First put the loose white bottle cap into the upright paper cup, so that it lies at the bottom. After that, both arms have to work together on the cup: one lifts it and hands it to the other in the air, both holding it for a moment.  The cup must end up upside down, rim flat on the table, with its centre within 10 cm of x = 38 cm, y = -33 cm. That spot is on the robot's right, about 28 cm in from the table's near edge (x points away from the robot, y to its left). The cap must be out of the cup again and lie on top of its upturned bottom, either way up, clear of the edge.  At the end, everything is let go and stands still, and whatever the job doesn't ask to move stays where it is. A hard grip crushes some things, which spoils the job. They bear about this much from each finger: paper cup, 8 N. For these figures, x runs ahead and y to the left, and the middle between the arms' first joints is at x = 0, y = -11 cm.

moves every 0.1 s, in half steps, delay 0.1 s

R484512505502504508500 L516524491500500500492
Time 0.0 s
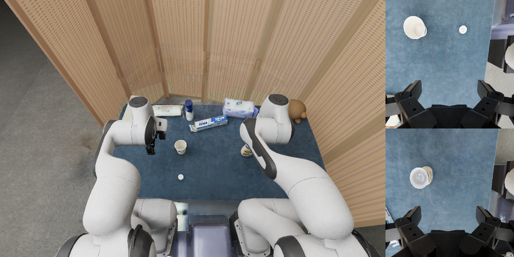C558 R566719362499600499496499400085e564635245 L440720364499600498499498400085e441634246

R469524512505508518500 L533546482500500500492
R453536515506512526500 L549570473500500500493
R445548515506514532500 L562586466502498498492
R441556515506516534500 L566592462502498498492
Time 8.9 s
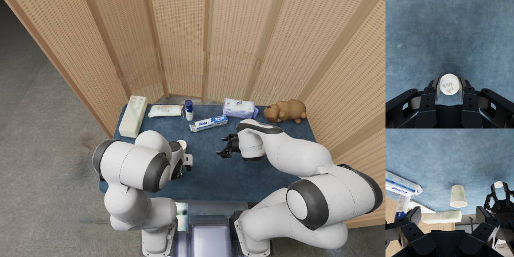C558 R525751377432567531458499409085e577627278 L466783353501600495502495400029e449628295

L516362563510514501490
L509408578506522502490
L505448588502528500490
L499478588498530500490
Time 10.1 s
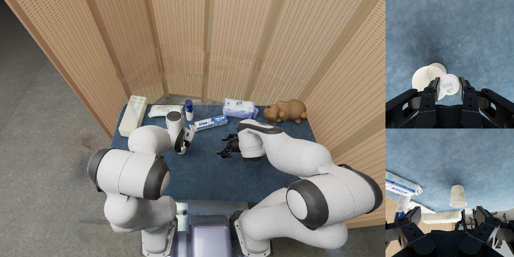C558 R525751377432567531458499409085e577627278 L469765385501600501467501406029e447628296

L494506542496514502490
L494506536496510504490
L494506532498510504490
L494506530498508504490
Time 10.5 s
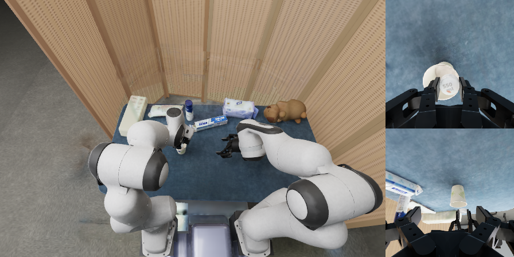C558 R525751377432567531458499409085e577627278 L470765389502600501462501408029e446628301

L494506530498510504490
L492506531496508504490
L491506525496506504490
L491506519496504504490
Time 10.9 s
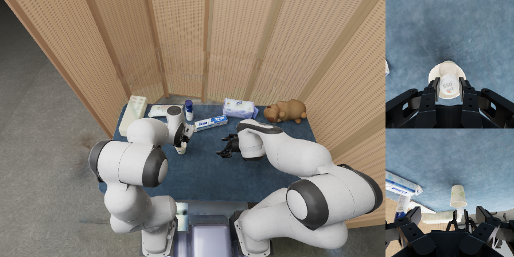C558 R525751377432567531458499409085e577627278 L470766391502600501459502409029e446629303

L493504514498504504490
L493504510498504506490
L493502510498502506490
L493502510498502506490
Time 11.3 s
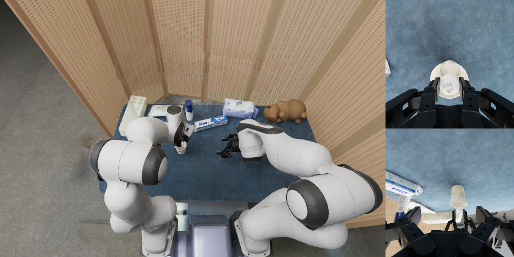C558 R525751377433567531458499409085e577627278 L470766392502600501458501409029e445629304

L494502508
L498504506
L502504504
L504502500
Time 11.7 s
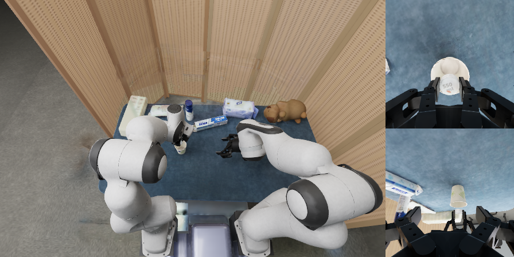C558 R525751377433567531458499409085e577627278 L468766394500600500456500410029e445630305

L504500498
L504498498
L502498498
hold
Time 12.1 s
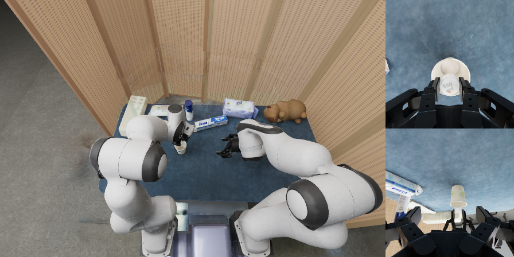C558 R525751377433567531458499409085e577627278 L469767394500600499457499410029e445630306

hold
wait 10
L496510498
L494524498
L494532498
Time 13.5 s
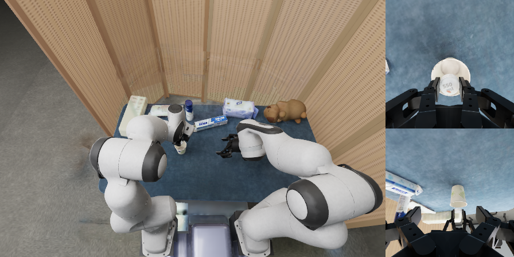C558 R525751377433567531458499409085e577627278 L468767394499600500457499410029e444630307

L498540498
L502544500
L506544500
L508538502
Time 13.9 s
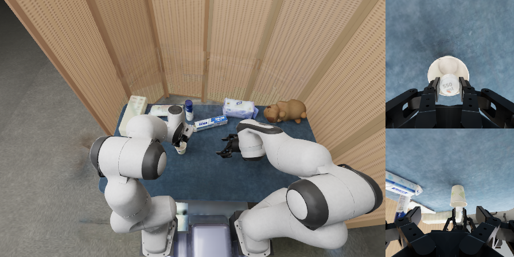C558 R525751377433567531458499409085e577627278 L467770393498600499457498410029e444631308

L508532502
L506524502
L506518504
L506516504
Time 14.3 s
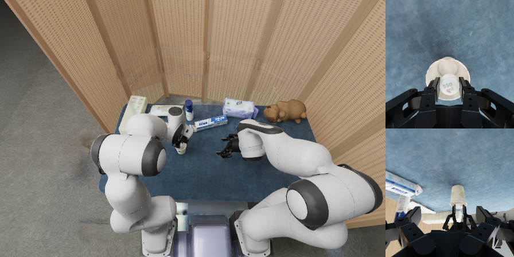C558 R525751377433567531458499409085e577627278 L467772393498600499457498410029e443631311

L506514504
L506514504
L506514502
L504512500500500498514
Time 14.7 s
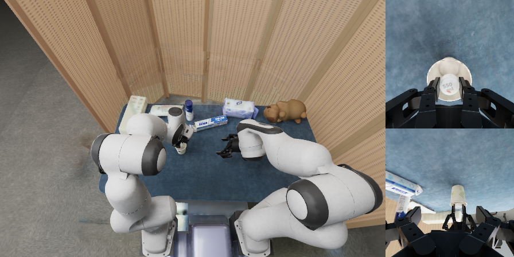C558 R525751377433567531458499409085e577627278 L468772394499600500457499410029e443632311

L502508500500500498506
L500502500500500500506
hold
L498496500
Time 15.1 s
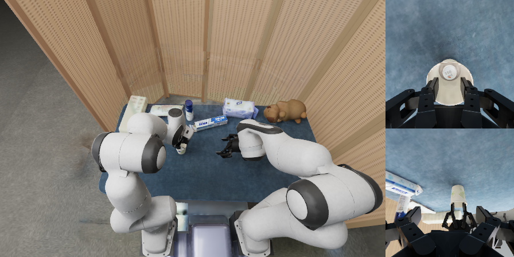C558 R525751377433567531458499409085e577627278 L468774393500600499457499410035e443632313

L500496500
L500496500
L500496500
L500496500
L498496500
L498496500
L498488500
L498480500
L498462500
L498444500
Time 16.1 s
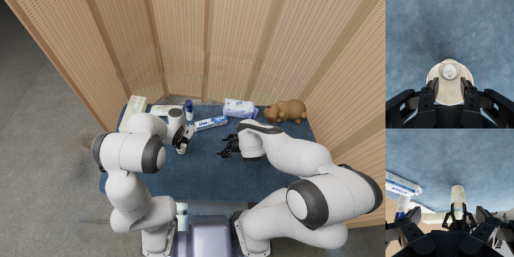C558 R525751377433567531458499409085e577627278 L468774394500600500457500410035e443632312

L486452503
L480462503
L482478501
L478490501494502496540
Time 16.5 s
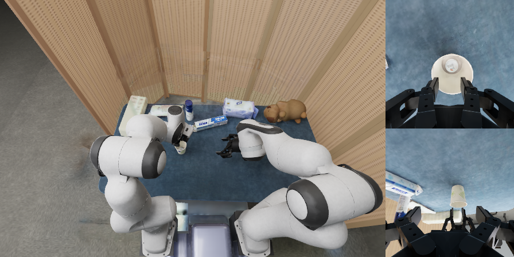C558 R525751377433567531458499409085e577627278 L467768395498600502458501409035e444631308

L476496503494502494540
L476496503494502494540
L476498505494502494537
L480498507494502496525
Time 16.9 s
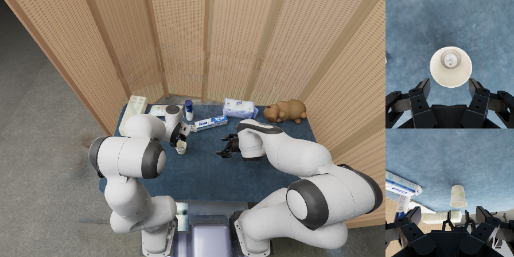C558 R525751377433567531458499409085e577627278 L464768396498600502458501409065e443630308

L482500507494502496514
L486500507494504494500
L490502505494504494500
L494502502494504494500
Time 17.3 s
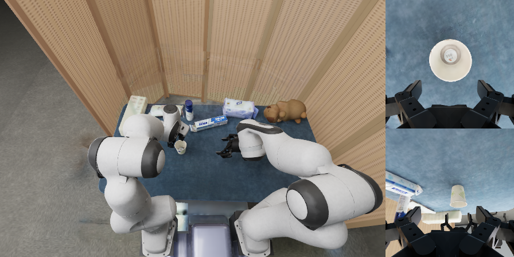C558 R525751377433567531458499409085e577627278 L461768397498600502459501409085e443630308

L498502500494504494500
L500502500494504494500
L500502500494504494500
L500502502496502496500
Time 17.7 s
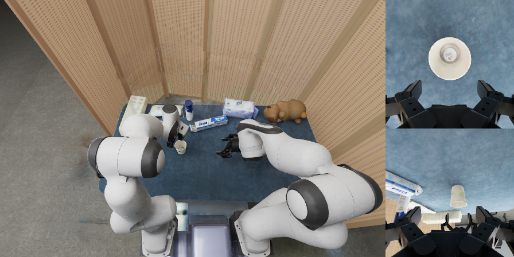C558 R525751377433567531458499409085e577627278 L460768397498600501458501409085e443631308

L502526502
L506550502
L510570499
L510582501
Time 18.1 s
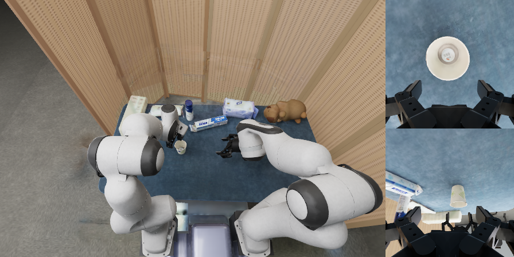C558 R525751377433567531458499409085e577627278 L460770396500600499458499409085e442631311

L518576501
L526564496
L538544494
L544526491
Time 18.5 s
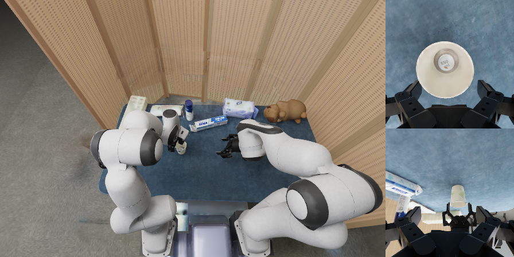C558 R525751377433567531458499409085e577627278 L462781395501600497457498410085e440635318

L540512494506500504500
L532504496506500504500
L518502499506498504500
L508502502506498504500
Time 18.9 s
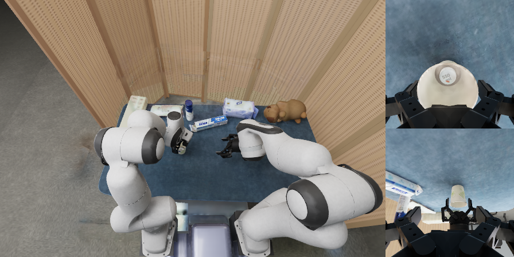C558 R525751377433567531458499409085e577627278 L467783393501600497456498410085e441636321

L504502504506498504500
L502502504506498504500
L502502504506498504500
L502502504506498504500
L504502502
